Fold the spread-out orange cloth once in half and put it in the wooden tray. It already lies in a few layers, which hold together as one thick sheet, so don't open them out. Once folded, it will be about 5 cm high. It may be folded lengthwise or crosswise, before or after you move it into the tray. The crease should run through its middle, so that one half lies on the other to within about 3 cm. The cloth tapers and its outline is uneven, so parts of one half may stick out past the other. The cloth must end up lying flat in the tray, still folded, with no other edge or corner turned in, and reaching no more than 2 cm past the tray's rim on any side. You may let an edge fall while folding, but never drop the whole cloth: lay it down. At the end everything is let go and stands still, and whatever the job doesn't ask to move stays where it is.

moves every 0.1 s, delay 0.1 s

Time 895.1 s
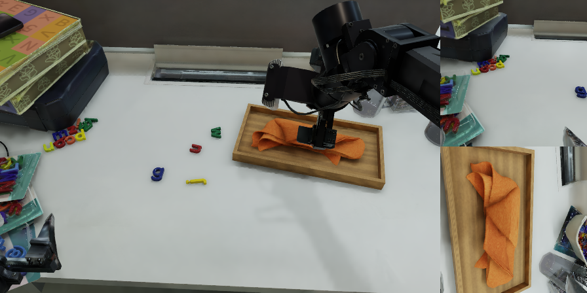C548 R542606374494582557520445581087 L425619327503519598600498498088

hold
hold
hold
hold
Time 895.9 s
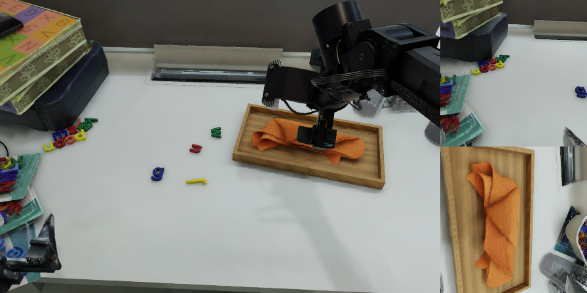C548 R542606374494582557520445581087 L425619327503519598600498498088

hold
hold
hold
hold
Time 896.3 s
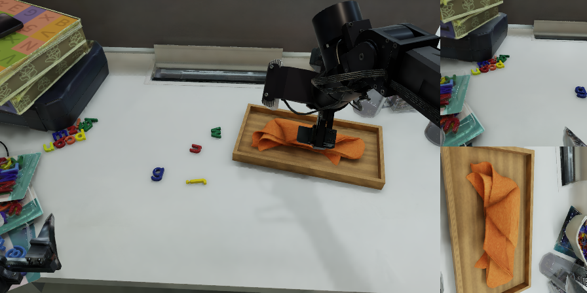C548 R542606374494582557520445581087 L425619327503519598600498498088

done
